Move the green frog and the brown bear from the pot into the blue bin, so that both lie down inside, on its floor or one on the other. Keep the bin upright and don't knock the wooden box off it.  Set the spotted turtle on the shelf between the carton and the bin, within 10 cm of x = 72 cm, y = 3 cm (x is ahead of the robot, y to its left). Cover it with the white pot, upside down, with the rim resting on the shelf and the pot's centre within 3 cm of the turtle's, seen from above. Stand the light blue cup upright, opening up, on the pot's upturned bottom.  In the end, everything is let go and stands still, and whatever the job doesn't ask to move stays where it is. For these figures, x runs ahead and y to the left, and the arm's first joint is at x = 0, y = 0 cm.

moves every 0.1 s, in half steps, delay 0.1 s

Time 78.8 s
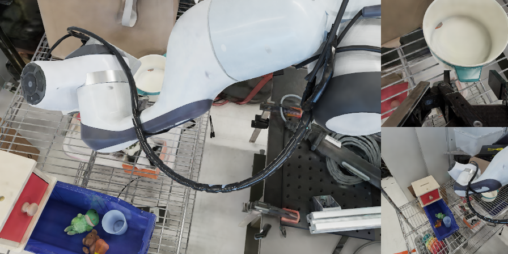C563 R467684368534582546583498444056e552578317

R500506503498498504460
R499506501498498504460
R499506501498498504460
R499506501498498504460
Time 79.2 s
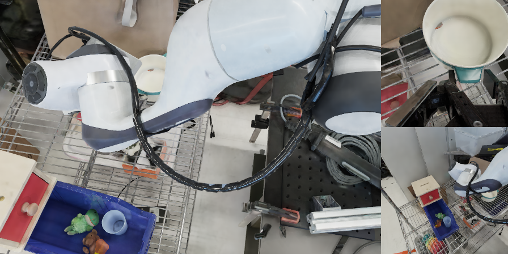C563 R467684368533582546583498444039e552578317

R501504501500498503466
R503500500500500503474
R503500500500500503475
R503500500500500503475
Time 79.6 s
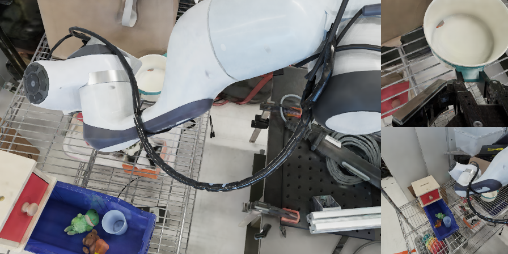C563 R467685368532583546583499444026e553578317

hold
hold
hold
hold
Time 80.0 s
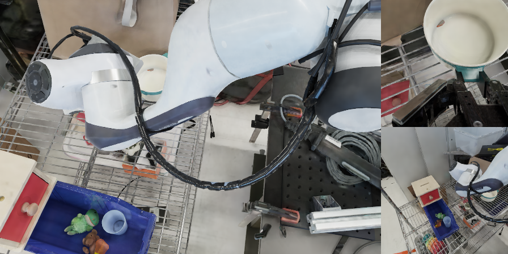C563 R467685368531583546583499445026e553576317

R503492500
R503484500
R501464501
R500444500
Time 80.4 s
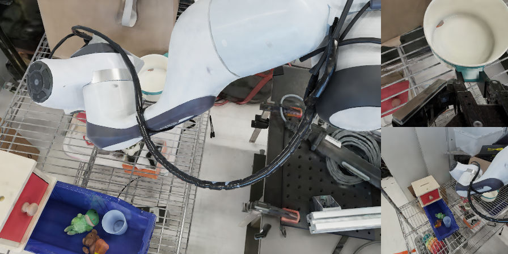C563 R467684368531583546583499445026e553575317

R497418500
R500402500
R504418499
R510440496502500493490
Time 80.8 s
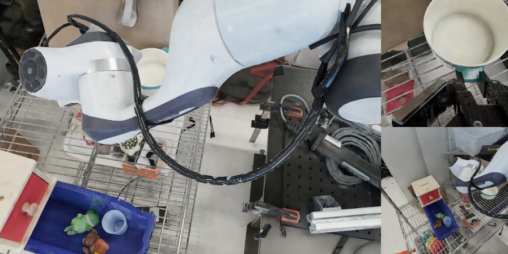C563 R466677369529584546583502444026e554571317

R513464496502500493490
R511480495500498492490
R509484495502498493490
R506484495502498493490
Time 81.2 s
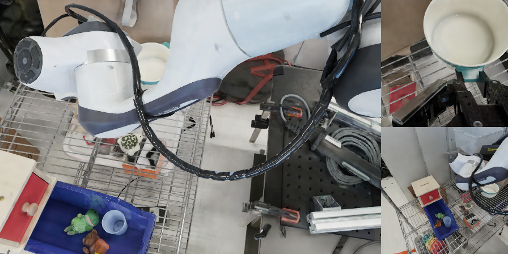C563 R467673369530584545582502443026e555567317

R503482494502498493490
R500484497
R497488500
R494494503
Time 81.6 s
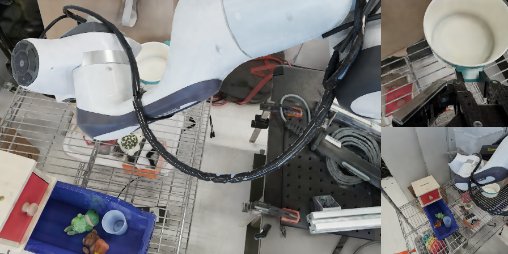C563 R468671368532583546583499444026e555567317

R494500503
R496504504
R497506503
R497506503
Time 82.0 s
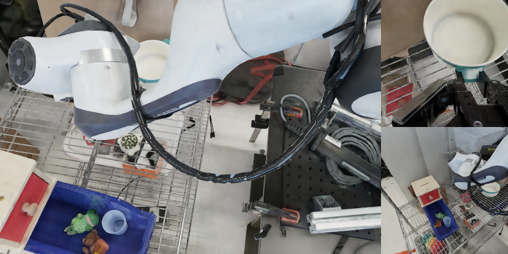C563 R468670368532583546583499444026e555567316

R497506503
R497506503
R497506503
R497506503
R499504501
R497502500
hold
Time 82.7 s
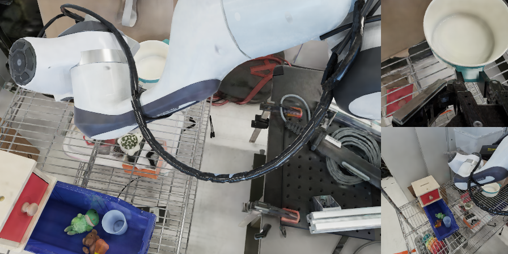C563 R467671368532583546583499444026e555568317

hold
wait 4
R500478497496500504490
R500454494491500508490
R498432489480500519490
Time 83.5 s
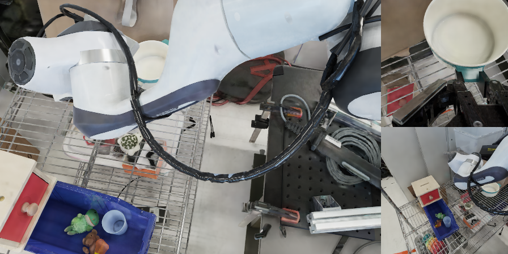C563 R467670368532583546583499444026e555567317

R498418480467502529490
R502418470458502537490
R512422464454504538490
R518430455454504538490
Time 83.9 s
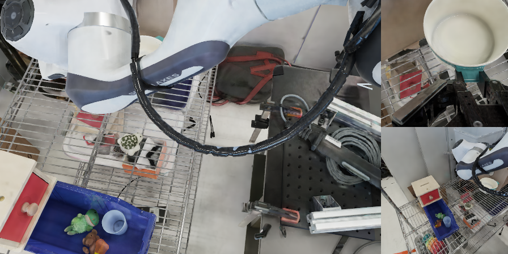C563 R462661368521592535583503444026e559558321

R520438448454504538490
R520444443454504538490
R519446441454504538490
R516448441454504538490
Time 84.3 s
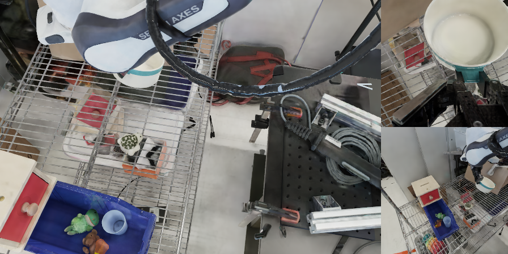C563 R461650361501600509581504441026e569543328

R514450442455504540490
R512452442456506538490
R512456442456506538490
R512460442458506537490
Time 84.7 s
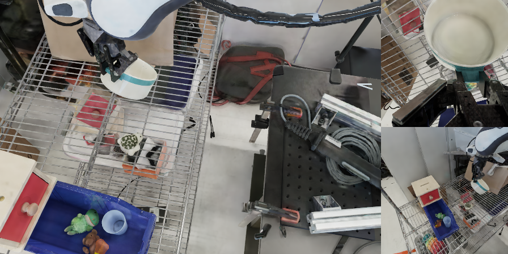C563 R459644354485598488580505440026e576537332

R510464444458508537490
R509470445459508536490
R509474445459508536490
R506484445461510534490
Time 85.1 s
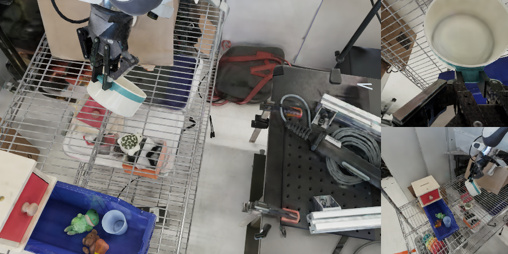C563 R456638344468588465578504438026e582533337

R506492445461510534490
R504506449461510531490
R501520452461510531490
R498540460460510530490
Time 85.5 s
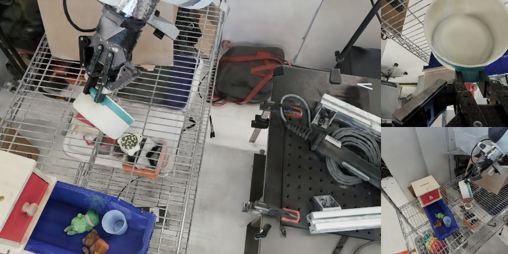C563 R455635334453571447577503437026e586533343

R497554465458510531490
R497576473458510528490
R496594481458510528490
R497604491468510519490
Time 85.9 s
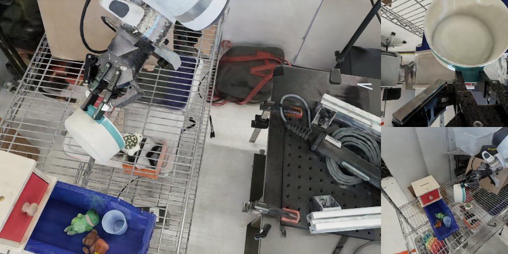C563 R454639326443549434576502435026e586541353

R497604497478508512490
R493586501489508505490
R493568501493506501490
R496550501496506498490
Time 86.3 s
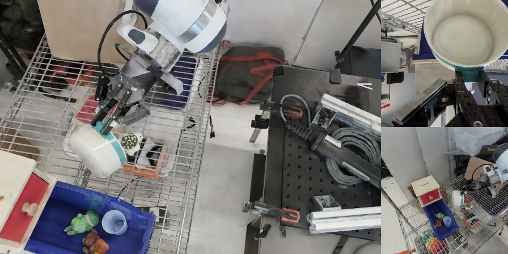C563 R453653325439537430575501434026e584554363

R500542503500506497490
R510538510502506496490
R521536519503504492490
R536542535506504489490
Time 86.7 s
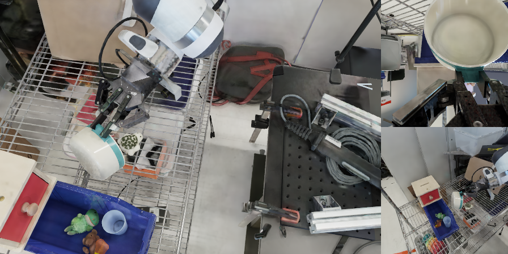C563 R453655326438535430575501434026e584558364

R551548548507504487490
R565560560512504483490
R576566563515502481490
R586584562521500475490
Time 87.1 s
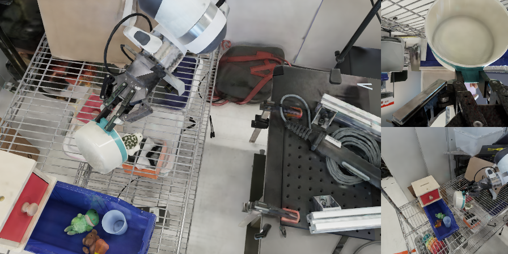C563 R455658331437536432574501433026e585558365

R593596561525500471490
R593610555528502465490
R593620549529502464490
R585626541531502460490
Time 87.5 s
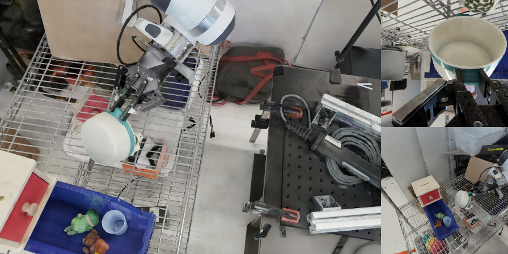C563 R461664341439544434574503433026e586556366

R575622533531504460490
R560594523526504467490
R552582517525504468490
R546576511525504468490
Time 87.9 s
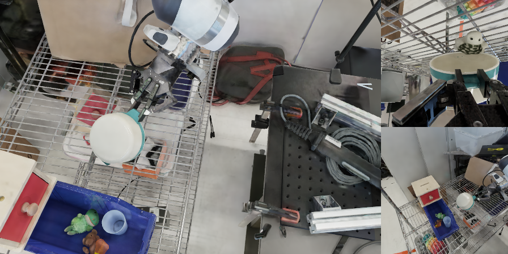C563 R468677346445558440575503434026e584556364

R545572510524504470490
R542566507522504471490
R538552503516504476490
R535548500515504478490
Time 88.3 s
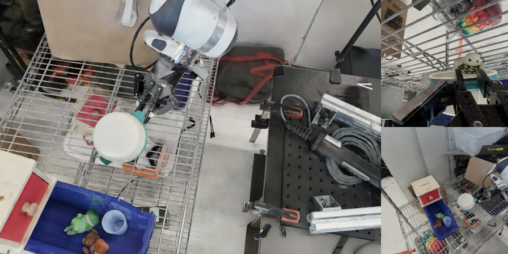C563 R470683349449567445575502434026e581556361

R534544498513504479490
R533546500513504479490
R531544498513504479490
R530544499513504479490
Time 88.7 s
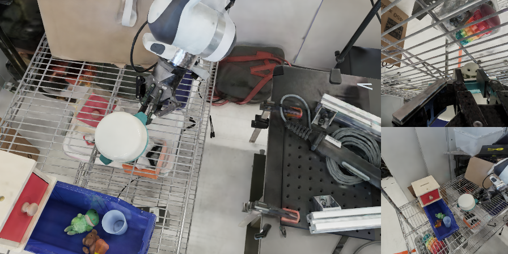C563 R471687349452571448575502434026e579556359

R528542504515506481490
R528536512515506483523
R528530518512508486523
R528524518507508487523
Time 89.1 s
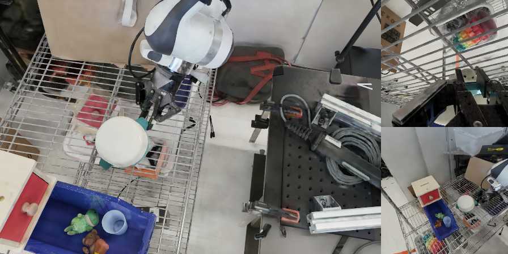C563 R472689347455574450576501435029e577557357

R528522518507508487515
R526520516506508489506
R525520515506508489500
R522516512507506490500
